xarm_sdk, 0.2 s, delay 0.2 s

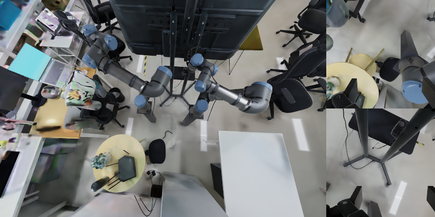R 292 -154 1176, 36 1 -93, 39 -91 14, 87. L 143 504 1318, -25 4 -97, 54 -82 -17, 88. Camera -348 -12 2058, 28 7 -96, 10 -99 -5
right.set_servo_cartesian([292.1, -153.8, 1176.0, 171.4, -19.3, 26.2])
right.set_gripper_position(846)
left.set_servo_cartesian([143.1, 503.9, 1317.7, -170.0, 10.5, 35.3])
left.set_gripper_position(850)

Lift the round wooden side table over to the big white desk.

right.set_servo_cartesian([217.7, -55.8, 1126.3, 162.5, -18.6, 43.7])
left.set_servo_cartesian([-8.0, 562.2, 1355.9, -159.5, 32.5, 58.5])
